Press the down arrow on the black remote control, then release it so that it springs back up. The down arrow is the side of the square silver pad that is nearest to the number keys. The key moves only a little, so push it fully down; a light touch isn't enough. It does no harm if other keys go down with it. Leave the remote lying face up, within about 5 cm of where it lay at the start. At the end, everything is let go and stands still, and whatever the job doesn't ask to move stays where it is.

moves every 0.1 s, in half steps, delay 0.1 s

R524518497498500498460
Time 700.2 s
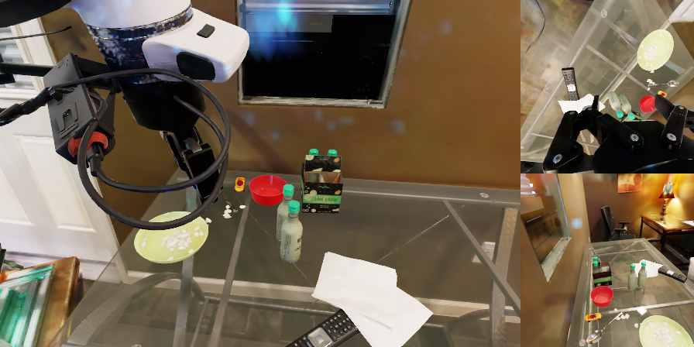C532 R478558334505596526449480583090e359472286

R547536491494500499460
R565552490492500500460
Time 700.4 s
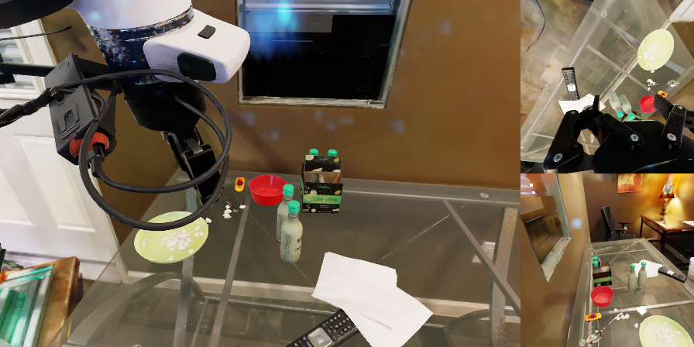C532 R478558334506596526449480584084e360472287

R579562485490498500460
R588564482489496498460
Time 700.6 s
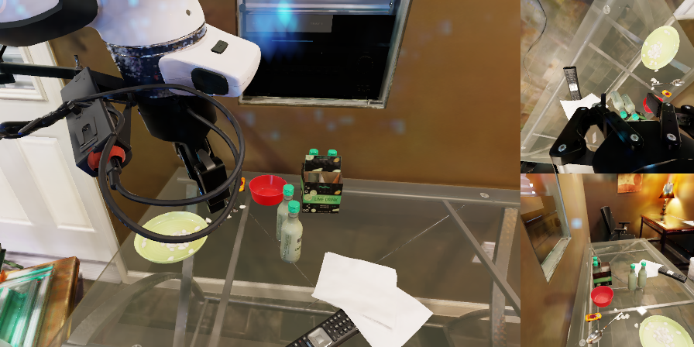C532 R482562333506597525450481584065e364470288

R590560482487496499460
R593560483487496499460
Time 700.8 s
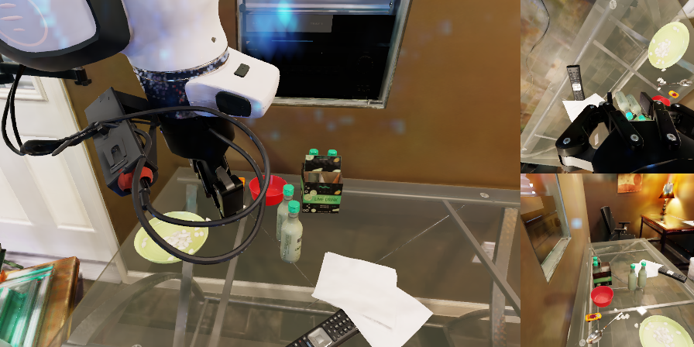C532 R487568332506597523450483585046e370469291

R591562486487494499460
R589560486487494499469
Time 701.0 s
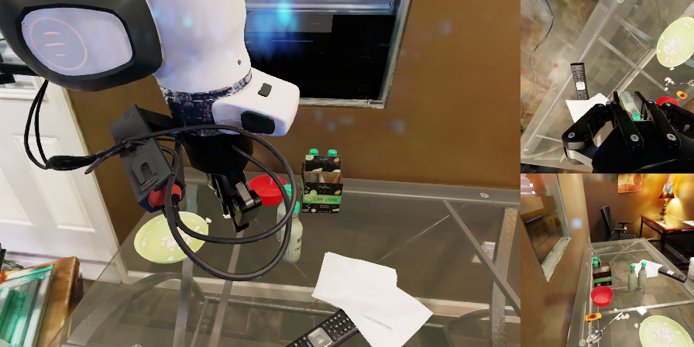C532 R492572331507598520450486585027e377468294

R589564486487494499478
R589566486489496498487
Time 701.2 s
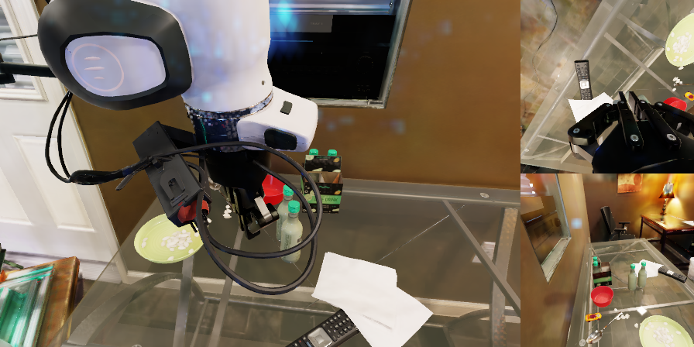C532 R497577330507598518449488585009e384467297

R587566487489496496500
R585568487489496498500
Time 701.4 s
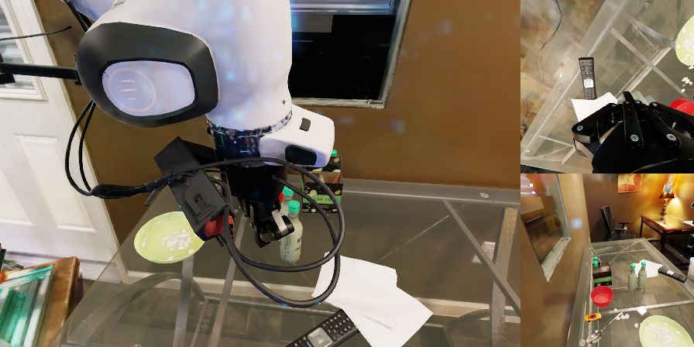C532 R502582329507599515449490585000e391468300

R584570490489496498500
R582568492491496498500
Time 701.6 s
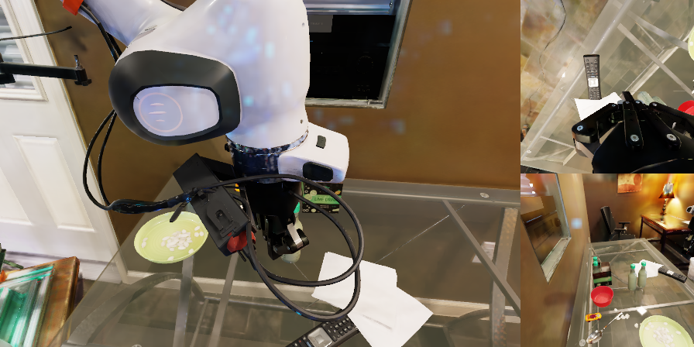C532 R507588328507599512448493585000e397469303

R580572492491496498500
R578576493491496498500
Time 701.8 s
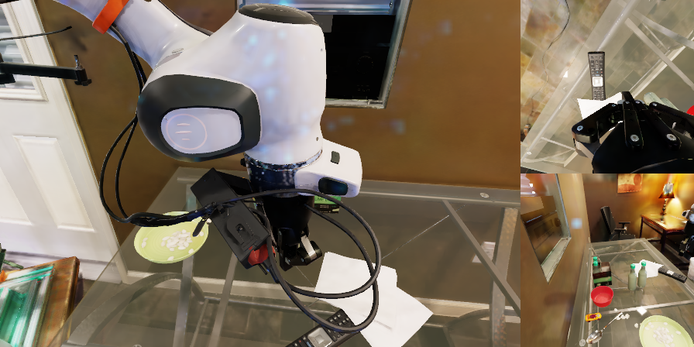C532 R512593327507599510448495585000e404470306

R576576493491496498500
R574580494493498497500
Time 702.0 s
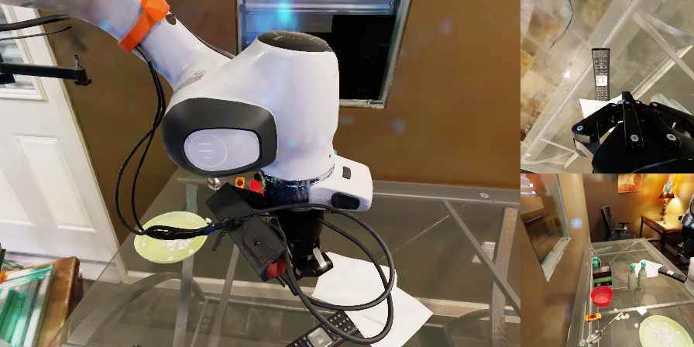C532 R516599327508599507448498585000e410472309

R572580494
R568576493
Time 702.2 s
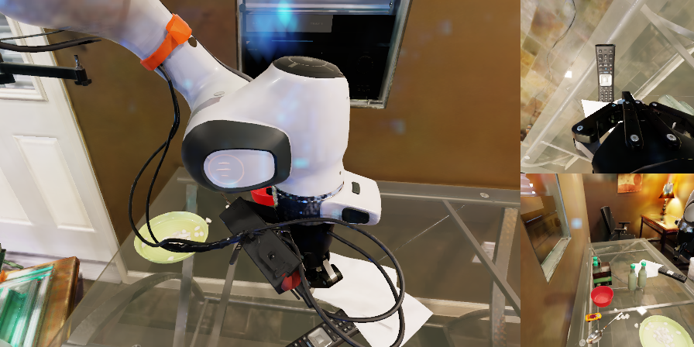C532 R520605326508600506448499585000e416475312

R556556494
R548548493
